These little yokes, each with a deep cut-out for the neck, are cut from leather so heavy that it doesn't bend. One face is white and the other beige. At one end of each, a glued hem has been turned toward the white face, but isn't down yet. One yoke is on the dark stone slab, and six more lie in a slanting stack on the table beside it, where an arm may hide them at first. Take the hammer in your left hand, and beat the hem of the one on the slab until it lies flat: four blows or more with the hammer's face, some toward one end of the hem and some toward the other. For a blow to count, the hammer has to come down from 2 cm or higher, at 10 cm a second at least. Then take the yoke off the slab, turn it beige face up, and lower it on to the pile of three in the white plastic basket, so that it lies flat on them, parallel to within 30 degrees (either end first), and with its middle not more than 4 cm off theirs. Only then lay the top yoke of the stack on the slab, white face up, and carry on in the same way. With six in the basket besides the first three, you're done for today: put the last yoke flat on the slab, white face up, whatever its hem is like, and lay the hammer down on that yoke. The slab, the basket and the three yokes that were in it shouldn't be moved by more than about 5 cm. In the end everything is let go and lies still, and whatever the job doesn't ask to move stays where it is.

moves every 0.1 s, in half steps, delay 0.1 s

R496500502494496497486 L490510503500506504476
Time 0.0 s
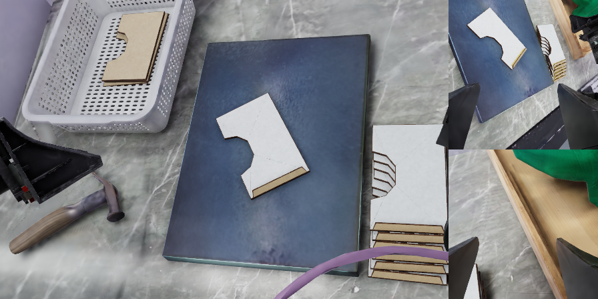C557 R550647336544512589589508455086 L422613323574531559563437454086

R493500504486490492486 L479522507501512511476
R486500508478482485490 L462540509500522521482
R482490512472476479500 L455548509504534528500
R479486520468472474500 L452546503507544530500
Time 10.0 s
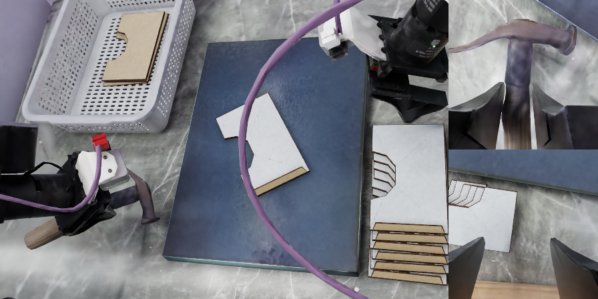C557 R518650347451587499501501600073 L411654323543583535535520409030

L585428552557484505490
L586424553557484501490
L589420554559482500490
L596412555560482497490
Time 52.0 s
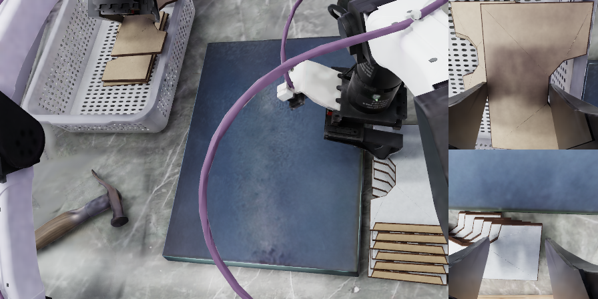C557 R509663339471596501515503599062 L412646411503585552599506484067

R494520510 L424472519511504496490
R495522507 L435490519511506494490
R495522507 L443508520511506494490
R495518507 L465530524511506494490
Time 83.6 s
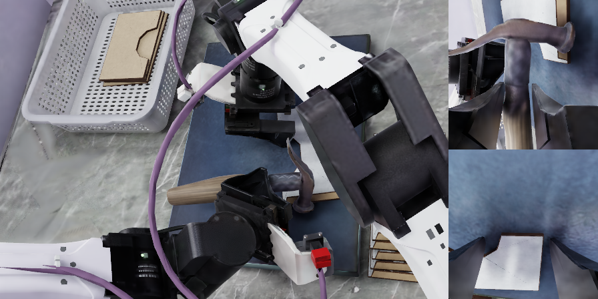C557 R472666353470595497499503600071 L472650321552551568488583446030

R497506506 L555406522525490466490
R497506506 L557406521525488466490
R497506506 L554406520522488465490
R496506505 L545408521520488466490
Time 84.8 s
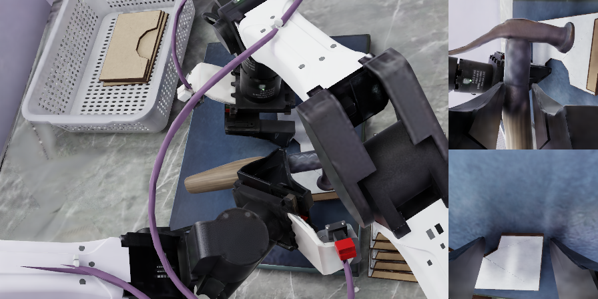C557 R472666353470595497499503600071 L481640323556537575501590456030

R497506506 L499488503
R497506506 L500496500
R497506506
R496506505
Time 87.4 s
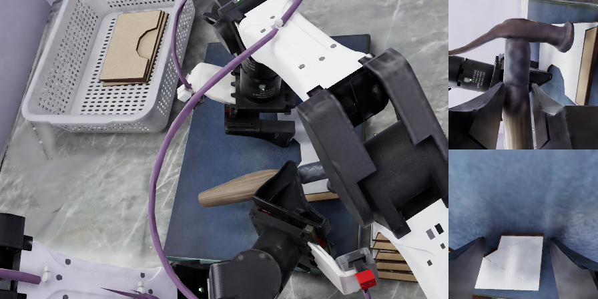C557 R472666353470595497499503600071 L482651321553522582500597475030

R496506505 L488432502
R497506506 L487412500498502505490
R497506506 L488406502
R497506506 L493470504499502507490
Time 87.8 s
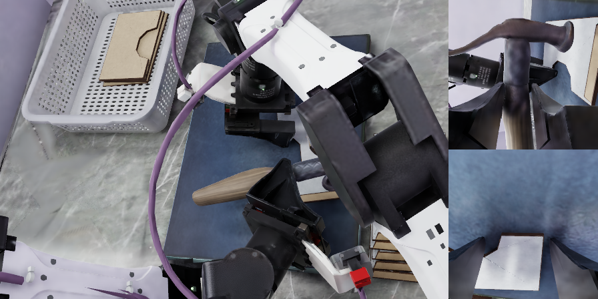C557 R472666353470595497499503600071 L482638321554518582505597475029

R497506506 L491540505498502517490
R497506506 L489598504498502522490
R496506505 L489624504498502522490
R496506505 L486634503498502517490
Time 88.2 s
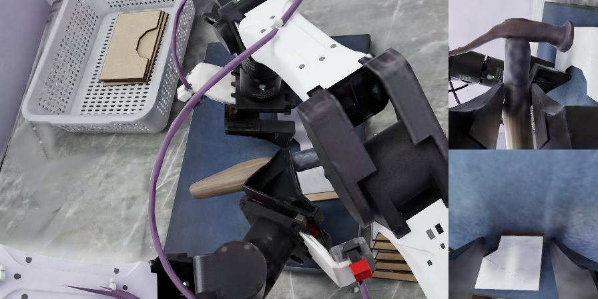C557 R472666353470595497499503600071 L483642321554519582504597475029

R496506505 L483604502500502512490
R497506506 L486514503498502505490
R497506506 L489432504
R497506506 L456408503
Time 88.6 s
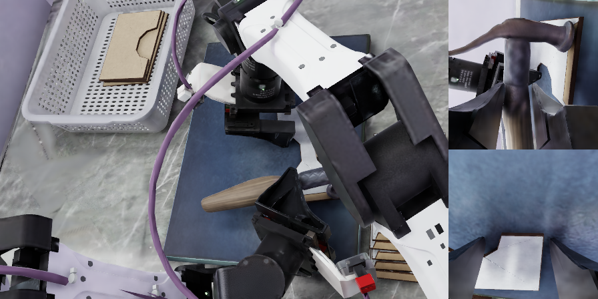C557 R472666353470595497499503600071 L482650321553522582500597475029

R497506506 L428406503
R497506506 L410468501499502507490
R497506506 L400546500497504520490
R496506505 L417590502497504529490
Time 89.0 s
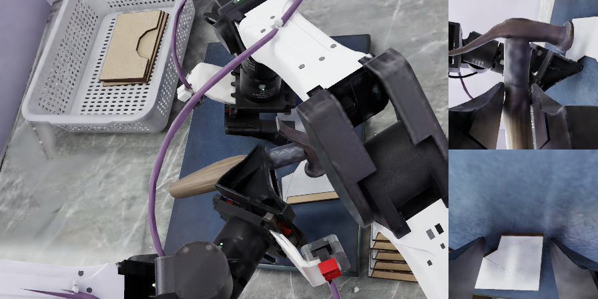C557 R472666353470595497499503600071 L473633320555515582509597476029

R496506505 L446608505497504524490
R496506505 L473596505500502512490
R497506506 L491604505
R497506506 L489592506498504505490
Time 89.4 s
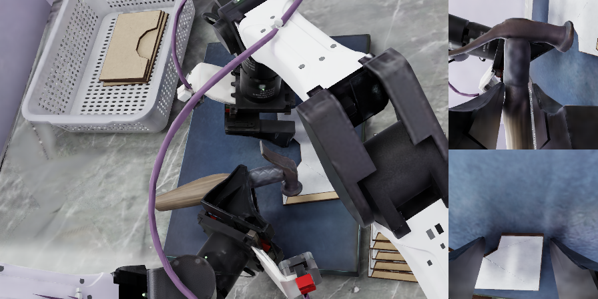C557 R472666353470595497499503600071 L467648320553521582501597475029

R498506505 L486510503
R497506506 L487424505
R496506505 L486408503
R496506505 L486414503499502507490
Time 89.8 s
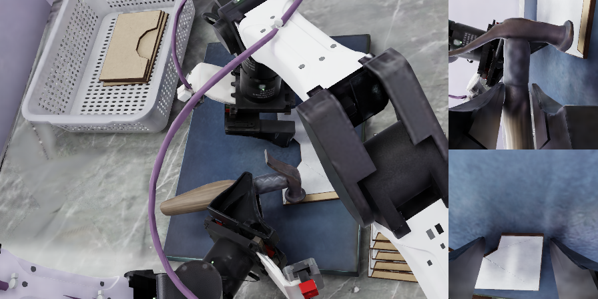C557 R472666353470595497499503600071 L467642320555518582505597476029

R497506506 L490490503497502515490
R497506506 L488564502496502527490
R497506506 L486612503496502530490
R496506505 L486632503497502524490
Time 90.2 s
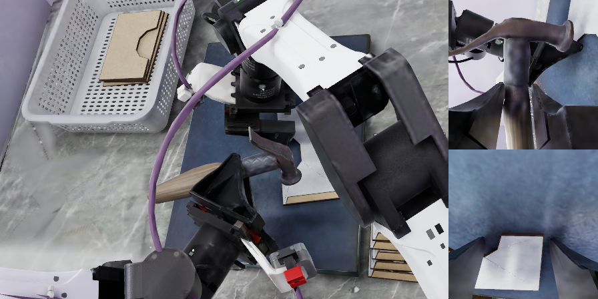C557 R472666353470595497499503600071 L468638320555517582506597476029

R497506506 L483634502498502517490
R497506506 L485596501498502508490
R497506506 L488502502
R496506505 L489424501
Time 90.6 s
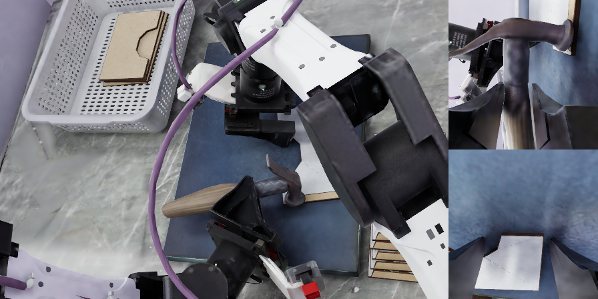C557 R472666353470595497499503600071 L467652320553521582500597475030

R496506505 L487408500
R497506506 L489414501
R497506506 L491490500498502513490
R497506506 L488562500496502525490
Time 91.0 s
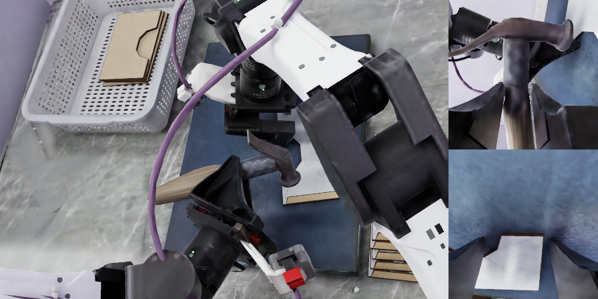C557 R472666353470595497499503600071 L467633320555514582510597476029

R496506505 L487614500496502527490
R496506505 L485632501497500524490
R497506506 L483634502497500515490
R497506506 L483596502498500508490
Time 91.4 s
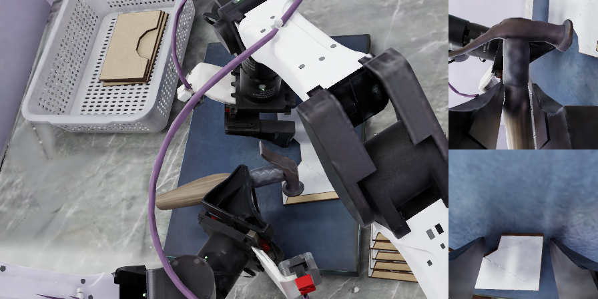C557 R472666353470595497499503600071 L467649320553522582498597475029

R497506506 L485502501
R496506505 L487424500
R497506506 L511422503492502502490
R497506506 L533442507489502504490
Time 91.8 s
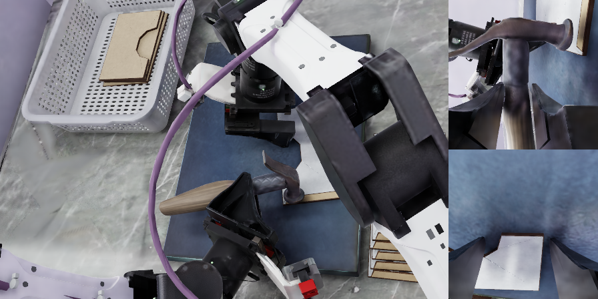C557 R472666353470595497499503600071 L466643320554519582504597476029

R497506506 L550490509483504511490
R496506505 L529540507484504525490
R496506505 L518556504483504527490
R496506505 L515554508487504526490
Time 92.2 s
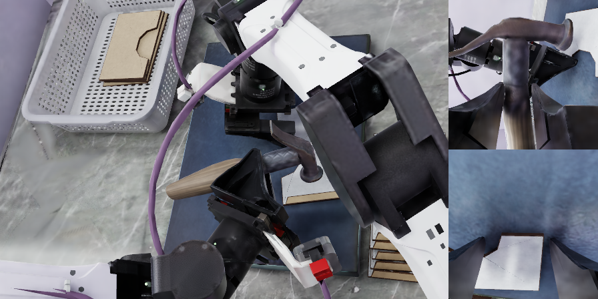C557 R472666353470595497499503600071 L475635320555520581507596472029

R497506506 L521540509485504519490
R498506505 L521532509487502514490
R497506506 L516530509489502513490
R496506505 L514532508489502513490
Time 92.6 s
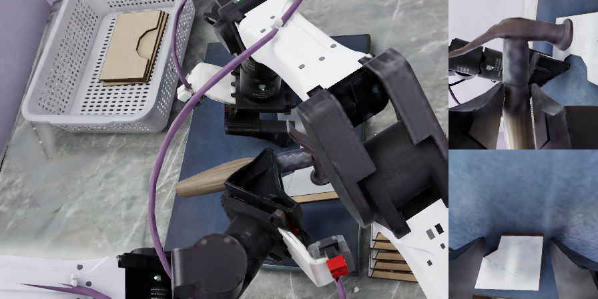C557 R472666353470595497499503600071 L479635321555524580505595468029

R496506505 L509536509490502515490
R497506506 L510532510490500515490
R497506506 L507532510491500512490
R497506506 L505532509492500514490
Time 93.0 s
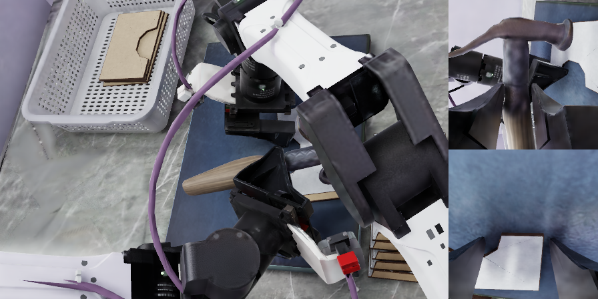C557 R472666353470595497499503600071 L482635321555527579504594466029

R496506505 L498534508493500513490
R497506506 L493534508493500513490
R497506506 L493534508495500512490
R497506506 L493532508495500512490
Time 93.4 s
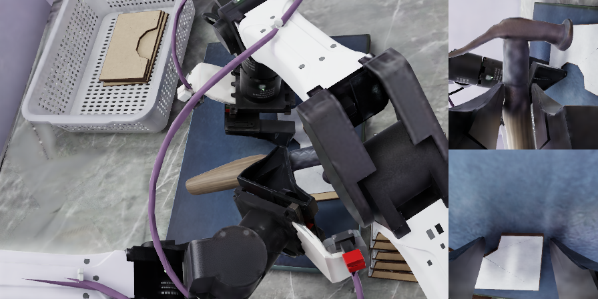C557 R472666353470595497499503600071 L482635321555528579503594465029

R496506505 L493532508495500512490
R496506505 L495530507494500510490
R496506505 L496520505497502506490
R497506506 L498510501
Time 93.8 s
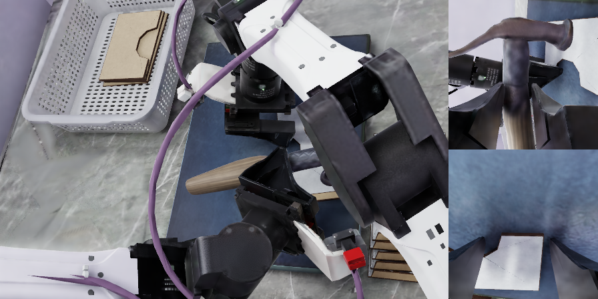C557 R472666353470595497499503600071 L481639322554532578499593463029

R497506506
R497506506
R496506505
R496506505
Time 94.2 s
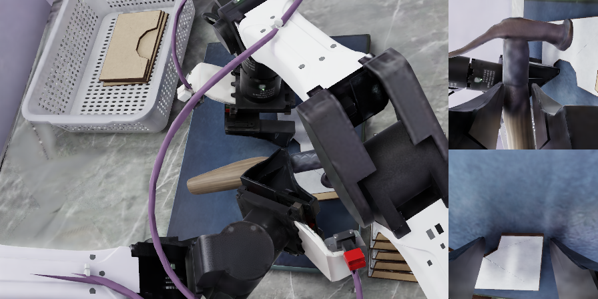C557 R472666353470595497499503600071 L482640322554532577498593462029

R497506506 L476502497493496499490
R497506506 L456508494485494497490
R497506506 L427514492475492496490
R496506505 L404514491467490493490
R496506505 L408510491467490493490
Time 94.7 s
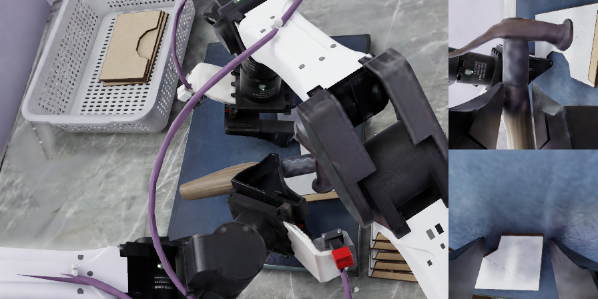C557 R472666353470595497499503600071 L474641321553538576501589455029

R497506506 L409516488464490492490
R497506506 L406528483461492496490
R497506506 L407536480462492498490
R496506505 L401538481461492499490
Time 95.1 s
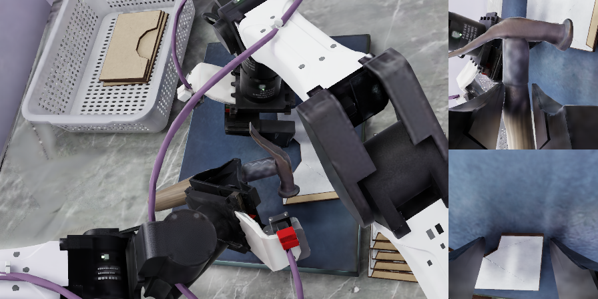C557 R472666353470595497499503600071 L462641321552547572508580441029

R497506506 L402536478458492498490
R497506506 L408536477461492499490
R497506506 L405538476459492500490
R496506505 L404542475457494501490
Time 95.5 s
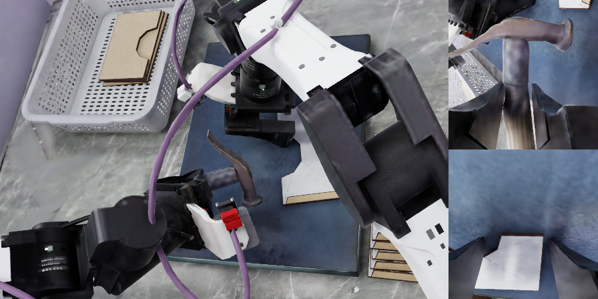C557 R472666353470595497499503600071 L449642320551556566516569429029

R496506505 L407544476460496501490
R497506506 L403544477458496502490
R497506506 L406546478455498502490
R497506506 L416544480457498501490
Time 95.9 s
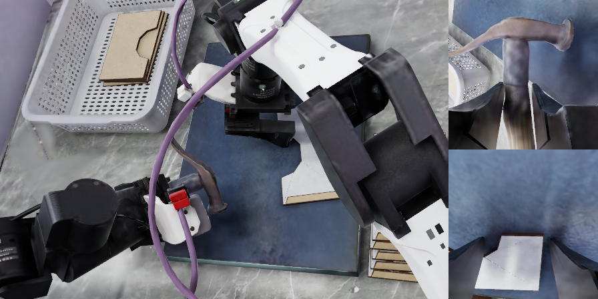C557 R472666353470595497499503600071 L435645321549564559523555420029

R496506505 L415546482457500501490
R497506506 L420546482454504500490
R497506506 L426546486456508499490
R497506506 L426544486456508499490
